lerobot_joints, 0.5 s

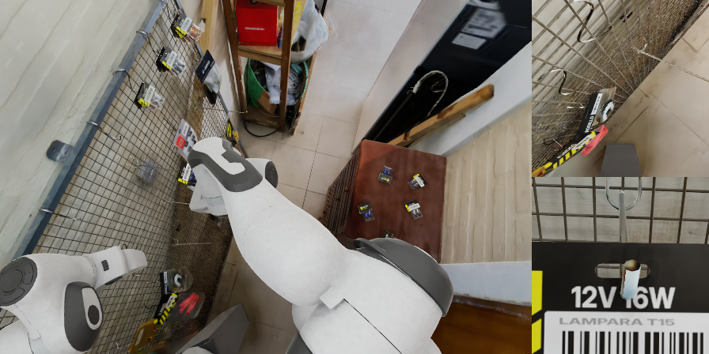R joints -38 -3 57 -142 111 150 -87, 500 -34 445, 52 64 -57, 78 -62 1, 40. L joints 1 -39 -1 -159 0 119 45, 321 233 501, -2 0 -100, 1 -100 0, 78. Camera 169 -118 1219, 29 -13 -95, -44 -90 -2
{"right_j1.pos": -37.7, "right_j2.pos": -2.9, "right_j3.pos": 57.0, "right_j4.pos": -141.5, "right_j5.pos": 111.4, "right_j6.pos": 150.4, "right_j7.pos": -86.9, "right_grip.pos": 52, "left_j1.pos": 1.1, "left_j2.pos": -39.5, "left_j3.pos": -0.7, "left_j4.pos": -159.3, "left_j5.pos": -0.1, "left_j6.pos": 118.9, "left_j7.pos": 45.0, "left_grip.pos": 100}

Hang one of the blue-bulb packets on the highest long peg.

{"right_j1.pos": -37.7, "right_j2.pos": 8.0, "right_j3.pos": 54.3, "right_j4.pos": -139.5, "right_j5.pos": 127.4, "right_j6.pos": 140.8, "right_j7.pos": -110.0, "right_grip.pos": 49, "left_j1.pos": 1.1, "left_j2.pos": -39.5, "left_j3.pos": -0.7, "left_j4.pos": -159.3, "left_j5.pos": -0.1, "left_j6.pos": 118.9, "left_j7.pos": 45.0, "left_grip.pos": 100}
